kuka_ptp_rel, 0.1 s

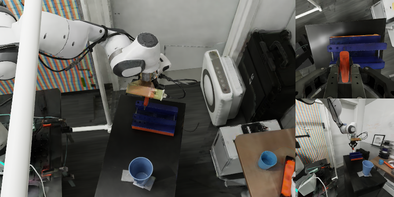R joints 19 23 -5 -113 2 136 -57, 596 148 164, 0 -1 -100, 94 -35 0, 19. Camera 514 -552 1295, 6 52 -85, 99 -11 0

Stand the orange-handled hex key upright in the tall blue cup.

PTP_REL {A1 -0.08, A2 -0.94, A3 -0.02, A4 0.12, A5 -0.05, A6 -1.06, A7 -0.05}
GRIP(0.3)
